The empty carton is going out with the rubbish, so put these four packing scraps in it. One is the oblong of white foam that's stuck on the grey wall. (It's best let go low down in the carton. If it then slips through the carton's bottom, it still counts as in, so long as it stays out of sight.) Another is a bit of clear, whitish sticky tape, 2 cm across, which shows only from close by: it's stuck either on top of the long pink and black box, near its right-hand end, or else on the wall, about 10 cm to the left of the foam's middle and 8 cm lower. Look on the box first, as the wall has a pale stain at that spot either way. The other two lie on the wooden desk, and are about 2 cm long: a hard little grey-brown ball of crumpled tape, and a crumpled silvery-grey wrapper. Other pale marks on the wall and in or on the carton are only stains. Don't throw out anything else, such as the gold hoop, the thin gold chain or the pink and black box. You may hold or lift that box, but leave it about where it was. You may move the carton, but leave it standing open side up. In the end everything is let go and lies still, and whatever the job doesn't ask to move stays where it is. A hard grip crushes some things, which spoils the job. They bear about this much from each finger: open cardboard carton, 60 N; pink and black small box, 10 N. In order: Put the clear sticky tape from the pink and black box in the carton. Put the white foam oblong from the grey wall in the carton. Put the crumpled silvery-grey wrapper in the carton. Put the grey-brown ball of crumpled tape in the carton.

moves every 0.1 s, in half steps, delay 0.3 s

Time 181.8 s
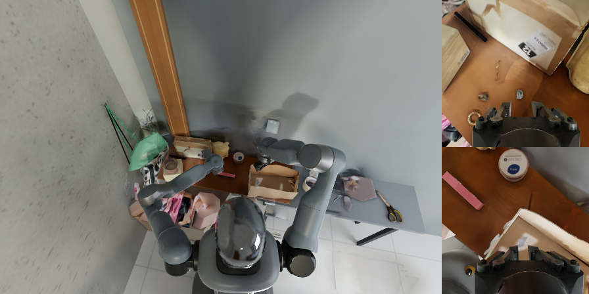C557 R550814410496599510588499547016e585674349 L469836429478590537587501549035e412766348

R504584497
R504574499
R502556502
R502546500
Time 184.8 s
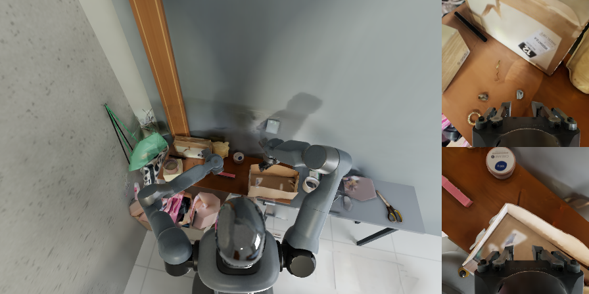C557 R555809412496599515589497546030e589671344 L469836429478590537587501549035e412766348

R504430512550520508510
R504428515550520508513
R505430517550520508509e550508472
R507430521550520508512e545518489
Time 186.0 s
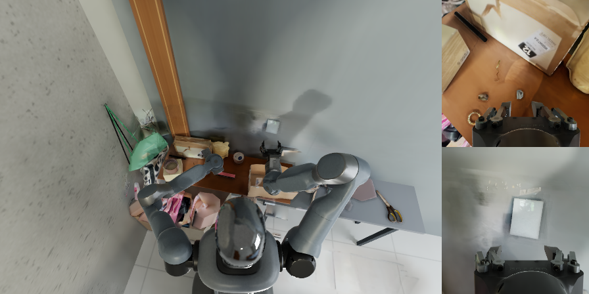C557 R561762432511527596599492490073e596667336 L469836429478590537587501549035e412766348

R509506519511506504500
R504496512506504501500e509528509
R501498504e511520502
R504500501
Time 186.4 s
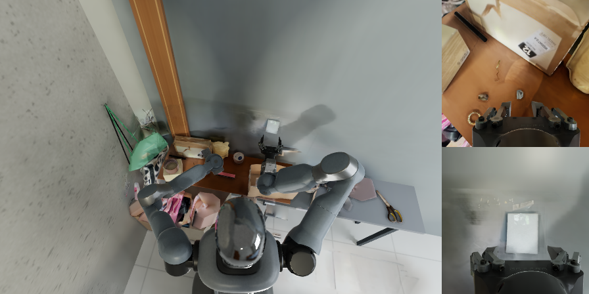C557 R563759439520506598598500480081e607689347 L469836429478590537587501549035e412766348

hold
hold
R500496502
hold
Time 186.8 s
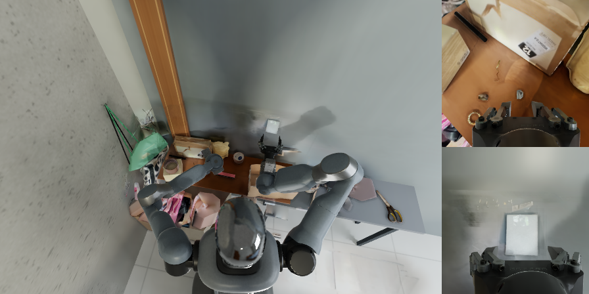C557 R563759440521504598598500479082e608692348 L469836429478590537587501549035e412766348

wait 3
R502502516500502500500
R505504530500506500500
R507504543502508500495e516548512
R508504551502508500495e524562510
R519508542500510502495
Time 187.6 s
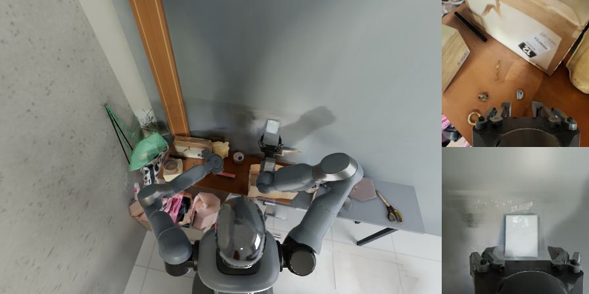C557 R563759442522504597597500478082e609693349 L469836429478590537587501549035e412766348

R509504531
R502502516500502500460e512526500
R501502504500500500460e516522498
R502504498498500502460
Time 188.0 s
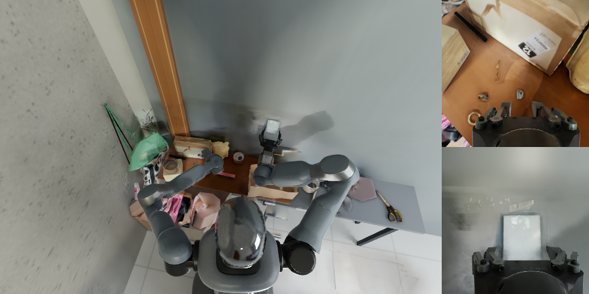C557 R565760450527503596596501473077e610701351 L469836429478590537587501549035e412766348

R500504500498500500460
R500504500500500500460
R500504500500500500460
R500504500
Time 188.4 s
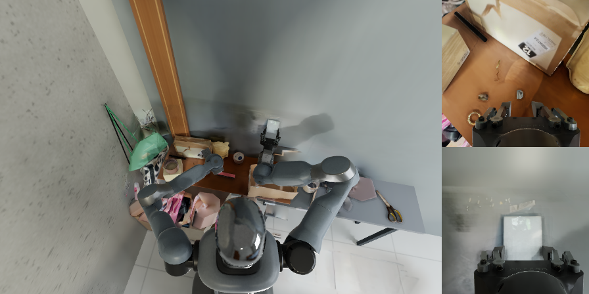C557 R566760451528503596596500472059e612704351 L469836429478590537587501549035e412766348

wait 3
R496502486
R494502475
R491504457490492502490e544512471
R486502448480486501490e568508445
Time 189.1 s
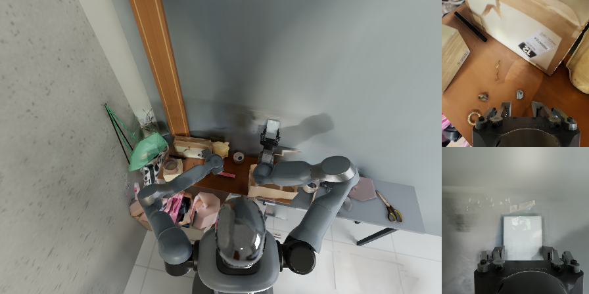C557 R566760451528503596596500472059e613704350 L469836429478590537587501549035e412766348

R493514430466478503490
R491522420458468505490
R514538419458470505490
R518552424458468505490
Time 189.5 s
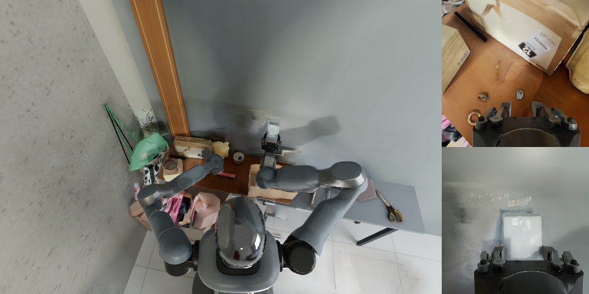C557 R565762443522515597598497478059e622705342 L469836429478590537587501549035e412766348

R527562429456468503490
R532558434456470503490
R532562436454488503490
R537562441454506501490
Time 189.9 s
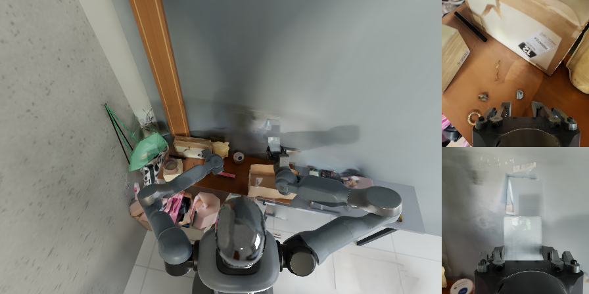C557 R567773427498546589600497504059e640705317 L469836429478590537587501549035e412766348

R531566440451510500490
R534568444451514498490
R533572450451516496490
R529576455449516496490
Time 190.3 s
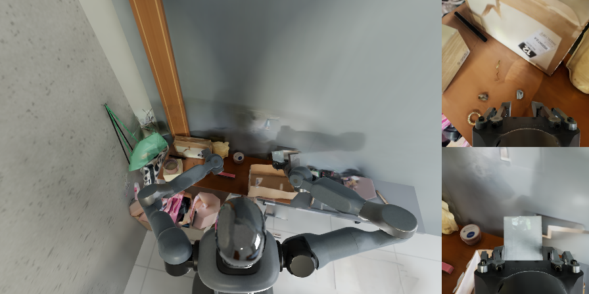C557 R573788412491575566599502510059e645709304 L469836429478590537587501549035e412766348

R529582463451516496490
R528586473452516493490
R526604484471510496490e461492573
R524616496493504497490e481522548
